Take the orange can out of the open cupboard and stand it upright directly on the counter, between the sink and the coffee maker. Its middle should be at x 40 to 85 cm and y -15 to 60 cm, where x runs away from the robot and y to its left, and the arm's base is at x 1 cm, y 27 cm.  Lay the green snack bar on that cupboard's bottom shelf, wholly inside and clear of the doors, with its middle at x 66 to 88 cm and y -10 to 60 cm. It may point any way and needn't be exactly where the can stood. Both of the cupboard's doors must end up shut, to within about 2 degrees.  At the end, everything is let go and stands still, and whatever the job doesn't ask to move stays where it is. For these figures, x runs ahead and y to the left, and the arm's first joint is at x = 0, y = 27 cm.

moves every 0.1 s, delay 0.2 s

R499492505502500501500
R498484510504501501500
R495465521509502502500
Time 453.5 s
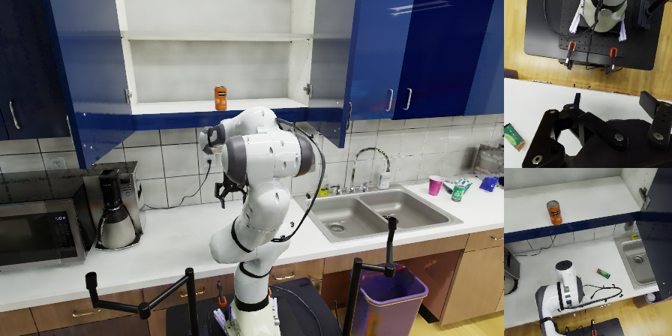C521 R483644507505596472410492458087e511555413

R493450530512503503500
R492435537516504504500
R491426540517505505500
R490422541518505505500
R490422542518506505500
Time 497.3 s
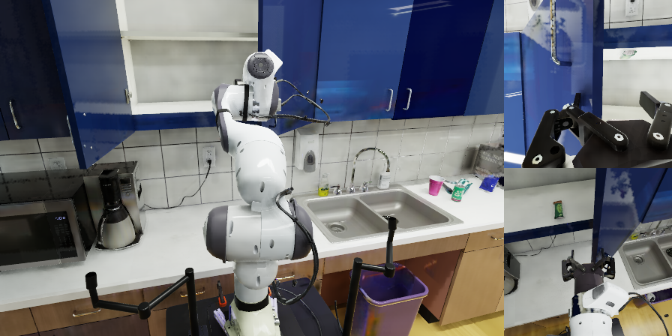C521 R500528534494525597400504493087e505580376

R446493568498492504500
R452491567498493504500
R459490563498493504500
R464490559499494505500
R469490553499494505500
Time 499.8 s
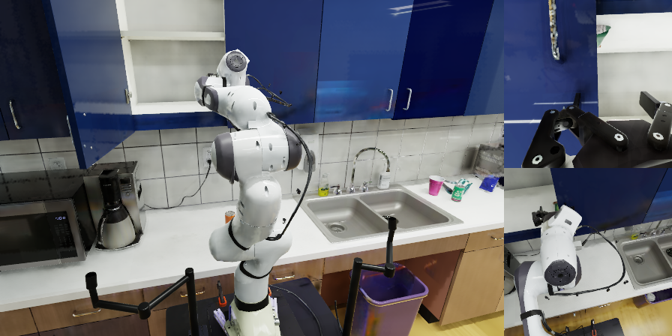C521 R467526581476525594403500475087e504553417

R501501497
R501501497
R501501498
R501501498
R501501497
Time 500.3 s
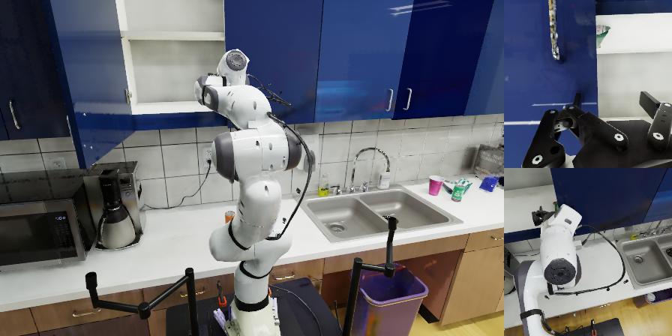C521 R467526581476526594403500475087e504553417

R501501498
R501501498
R500501498
R500502499
R500502499
R502502489
R503502480
R500502457
R496502438
R482502423500499500500
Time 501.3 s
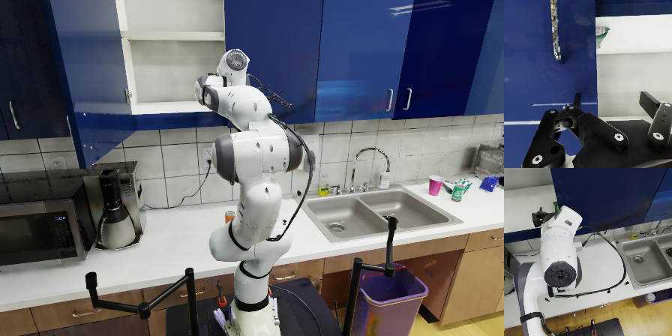C521 R467526579476526593403500475087e505554414

R470504415
R461506414
R458507417
R459508421500503501500
R461507424500504501500
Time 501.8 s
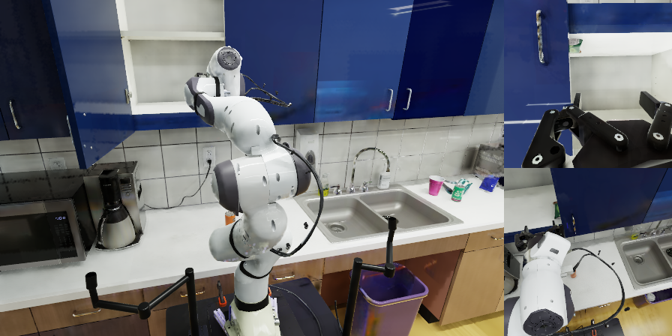C521 R458525552472527592404501471087e507563395

R461505426501504501500
R461504427501504501500
R460503427501504501500
R460502428501504502500
R459501428501504502500
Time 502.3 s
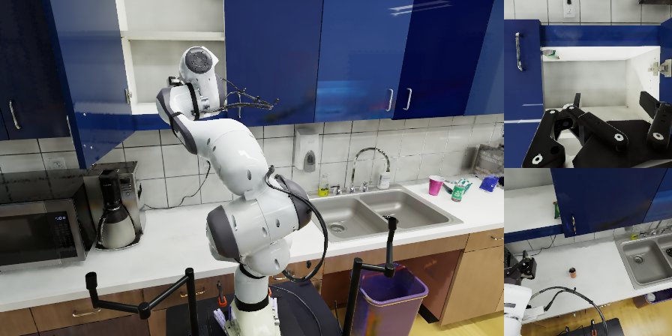C521 R441526522471527592405501470087e505577378

R457499428501504502500
R455497428501503502500
R453495428501503502500
R452494429501503503500
R451494429500502503500
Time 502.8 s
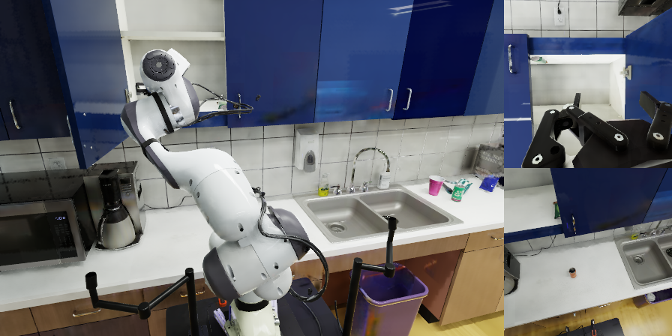C521 R425528493472527592405502470087e504591368

R450493430500502503500
R449493430500502503500
R447492433501503503500
R444491435501503503500
R438491451501503503500
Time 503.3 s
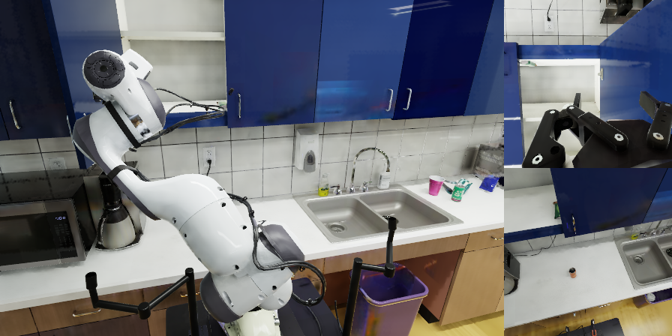C521 R410529466471527592405502469087e502597364

R433490465501503503500
R434490486500503503500
R436489501499503503500
R446487511498502503500
R455487514498501503500
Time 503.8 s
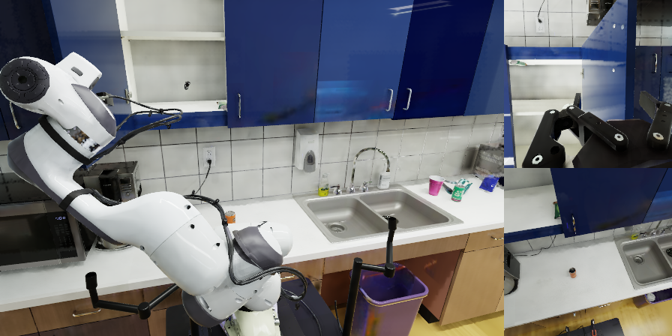C521 R391530444471525592405503470087e492599364

R468487512498500503500
R476489509498499503500
R483490505498499503500
R487491504498499504500
R489492504498500504500
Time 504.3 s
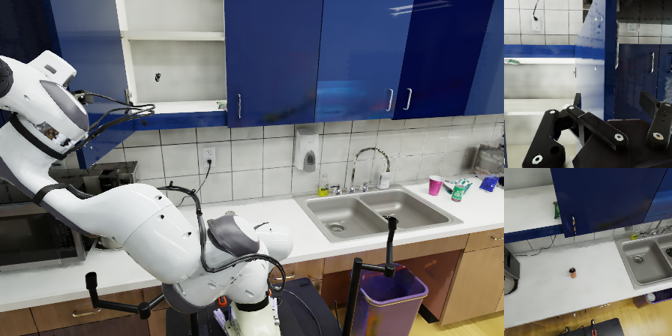C521 R378529446473525593404504471087e481595368

R490493504498500504500
R490493505498500503500
R490493505499500503500
R492493505
R494494505
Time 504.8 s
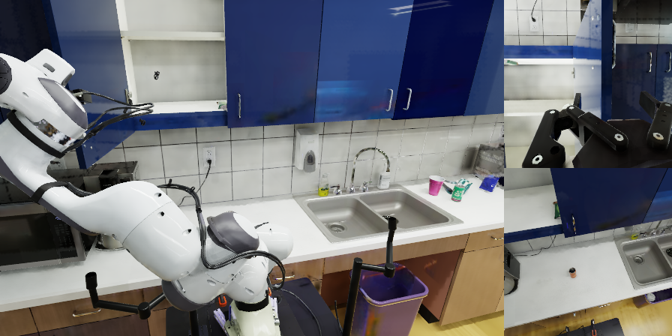C521 R377528446472526593404503471087e481594368

R497496503
R499498500
hold
R502500498
R502500499
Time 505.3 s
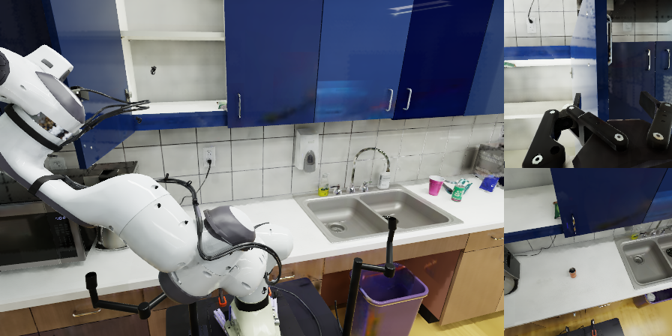C521 R374526447472526592404500471087e480591370

R503501500
R503501500
R502501500
R502501500
R502501500
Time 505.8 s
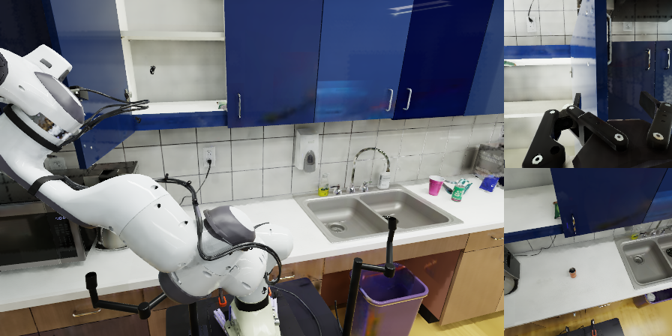C521 R374526447472526592404500471087e479591370

R502502500
R501502510
R501502519
R501501532
R500499542
R504498544
R509496543
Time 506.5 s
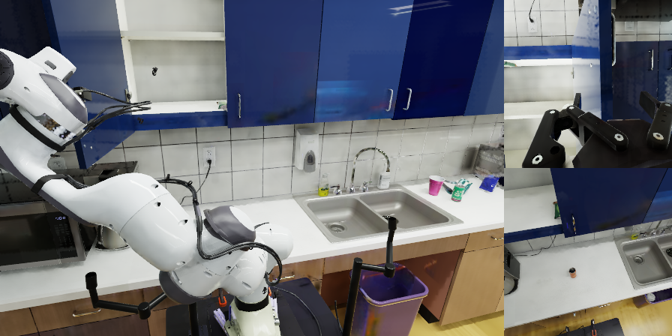C521 R375527452472526593404500472087e480591370

R524496531
R539495519
R558495511
R573497507
R584498511
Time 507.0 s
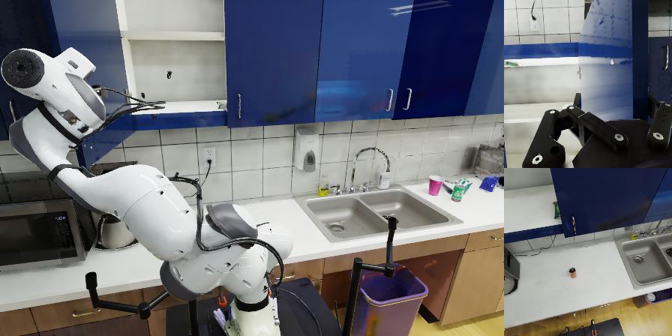C521 R380527464473526593404499473087e482590370

R589499515502500500500
R587500522
R585501526
R582501532503501499500
R580502536503501499500
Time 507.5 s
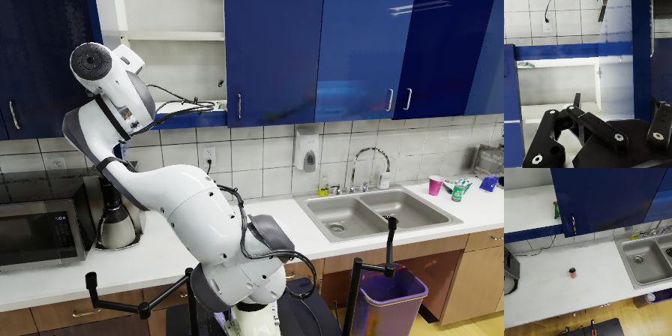C521 R408526469472528592404498472087e499594366

R577502541503501498500
R574502545503500498500
R569502550
R566503553
R561503557
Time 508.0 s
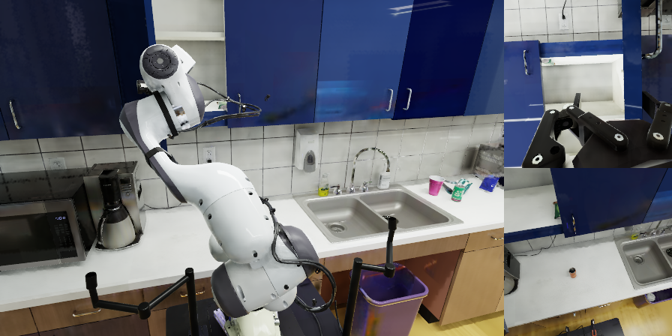C521 R434526482474527593404498473087e508597365

R557502560
R551501564501499498500
R546500568
R541499573
R537499576500499498500
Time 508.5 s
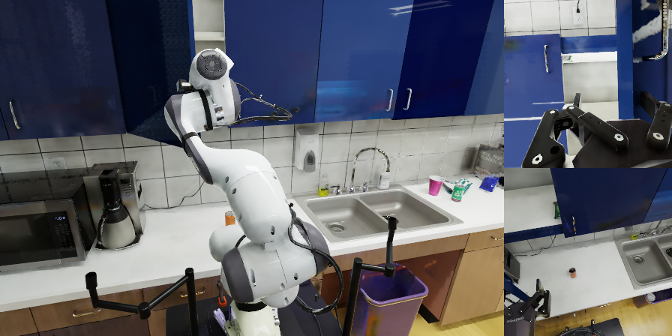C521 R458527505475526593403499474087e514592368

R532498580
R527498582
R522496583
R518494583500500498500
R513492580
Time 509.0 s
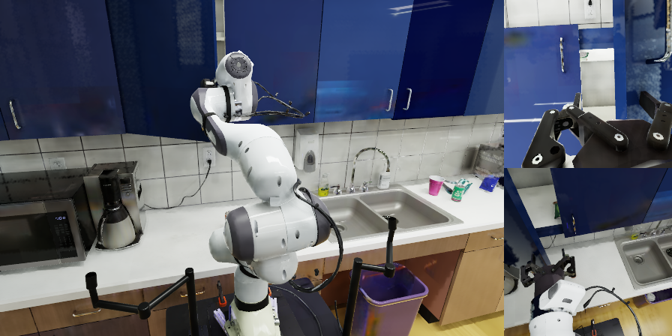C521 R471528532475526593403499475087e515578379

R510490577
R506489570
R504489564
R502489556
R501489550
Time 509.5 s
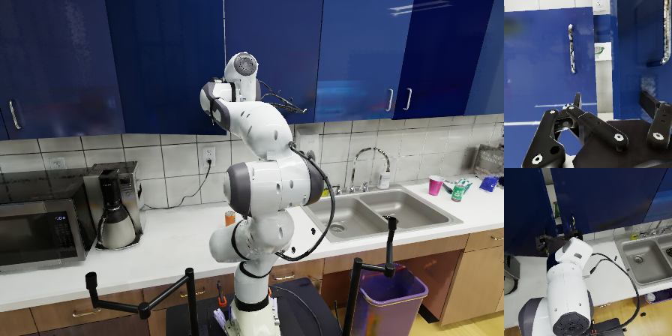C521 R475529558476527593403499476087e513563396

R501489543
R501489537
R501489533
R501490529
R501490525
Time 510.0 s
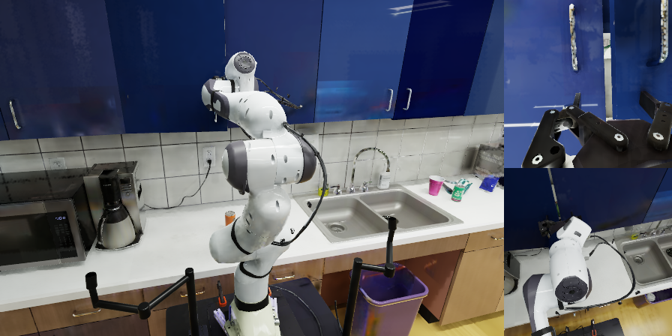C521 R474529572476528593403499476087e512557408

R501491523
R502491518
R503491515
R504491511
R504492508
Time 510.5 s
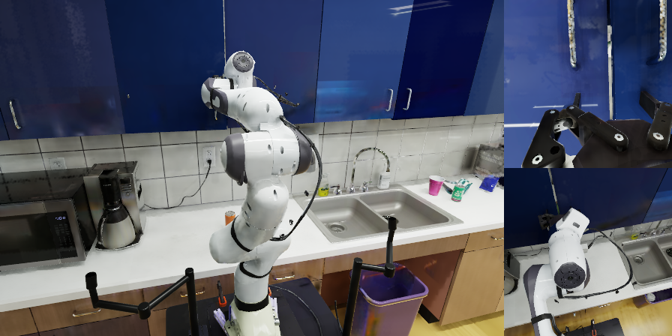C521 R472529580476528593403500476087e510554415

R504492506
R504493506
R504493505
R505494505
R504494505
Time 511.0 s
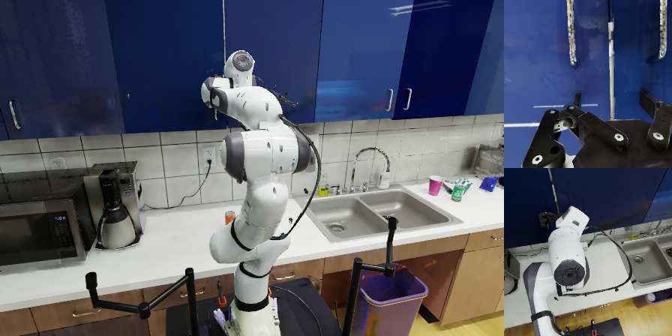C521 R472528581476528593403500476087e510554416

R502496504
R501498502
hold
hold
hold
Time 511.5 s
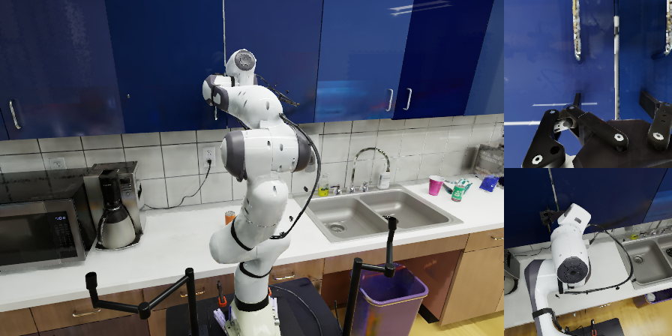C521 R473526582476527593403500475087e510553418

hold
R501501491
R503500484
R507501468
R510502454
R512506444
R513510440
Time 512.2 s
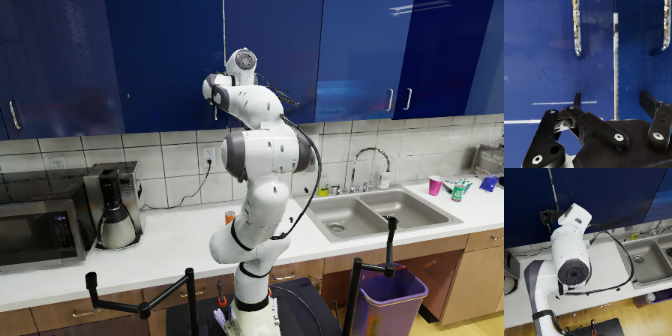C521 R474525580476525594403500475087e511554416

R512513444
R511515450
R509516461498502498500
R507515470498502498500
R504515480498502498500
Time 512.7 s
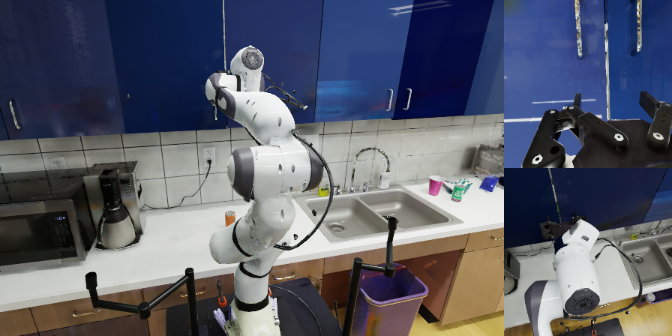C521 R478523564474524593404499473087e515559403

R503514487498502498500
R502513491498502498500
R502511493498502498500
R502510493498502498500
R502509493498502498500
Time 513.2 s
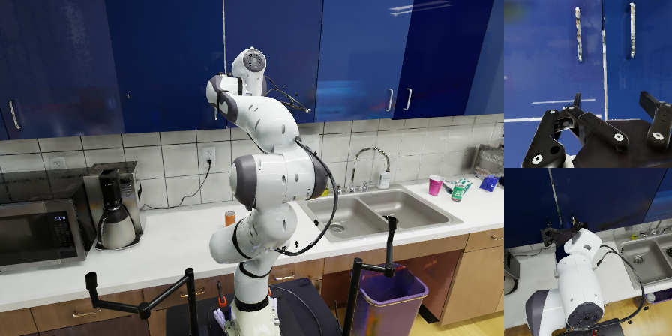C521 R479524560474524593404498473087e516562398

R502508493498502498500
R502506494
R502503496
R501501498
hold
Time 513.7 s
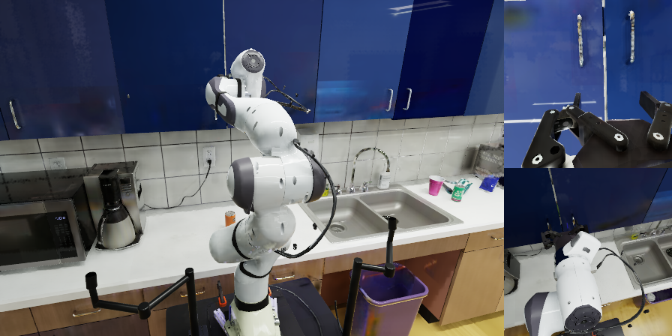C521 R479526558475526593403500474087e515563397

hold
R499499502
R499499502
R499499502
R499499502
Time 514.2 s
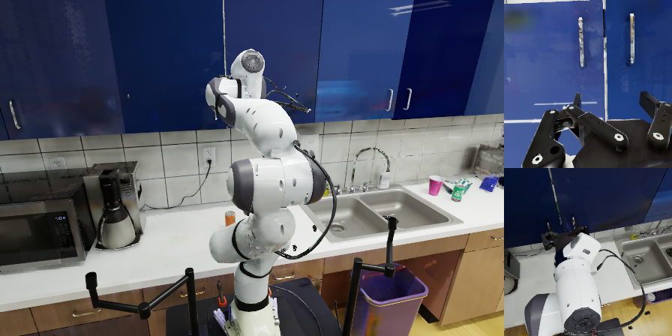C521 R480527557476526593403500475087e515563396

R499499502
R499499502
R499499502
R499499502
R499499501
R499498501
R499498501
R500498501
R500498501
R500498501
R500498500
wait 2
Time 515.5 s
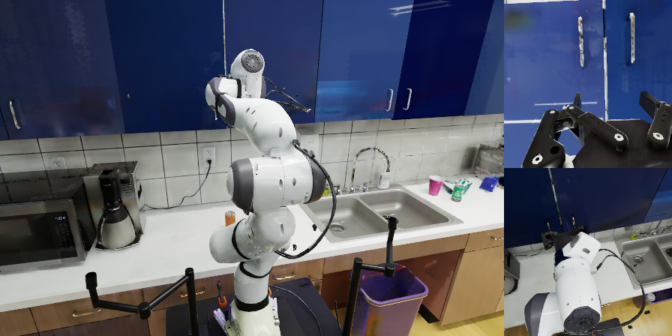C521 R480527558476526593403500475087e515563396

done
